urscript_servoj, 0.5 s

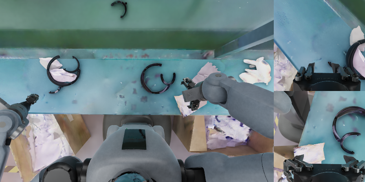R joints -90 -51 31 133 50 -10 -32, 226 -232 132, -14 13 -98, 96 26 -10, 102. L joints 157 -35 -110 -134 -147 25 -64, 203 485 131, 19 17 -97, 73 -68 2, 45. Camera 286 -14 1066, -4 1 -100, 0 -100 -1
servoj([-1.5770, -0.8832, 0.5455, 2.3251, 0.8729, -0.1821, -0.5652]) # right
rq_move(2) # right
servoj([2.7317, -0.6056, -1.9270, -2.3417, -2.5681, 0.4362, -1.1197]) # left
rq_move(143) # left

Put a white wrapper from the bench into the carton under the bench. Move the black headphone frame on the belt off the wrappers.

servoj([-1.4976, -0.8506, 0.3776, 2.3100, 0.6416, -0.0196, -0.6120]) # right
rq_move(0) # right
servoj([2.6514, -0.3482, -1.9123, -2.2973, -2.7109, 0.3027, -1.2857]) # left
rq_move(146) # left
